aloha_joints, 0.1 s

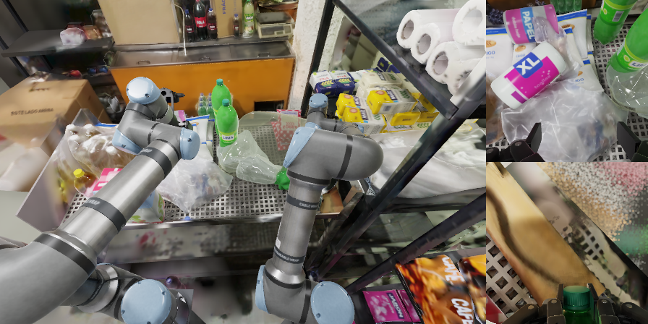R joints 74 -49 79 -131 -99 21, 765 -384 54, 14 -21 -97, -63 -77 7, 31. L joints 72 -100 108 -123 -82 -17, 544 250 323, 42 0 -91, 0 -100 0, 87. Camera -120 -25 940, 65 2 -76, 1 -100 -2
[1.254, -1.737, 1.890, -2.140, -1.435, -0.297, 1.00, 1.283, -0.854, 1.371, -2.286, -1.729, 0.368, 0.35]

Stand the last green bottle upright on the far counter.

[1.254, -1.737, 1.890, -2.140, -1.435, -0.297, 1.00, 1.283, -0.863, 1.374, -2.281, -1.729, 0.368, 0.00]
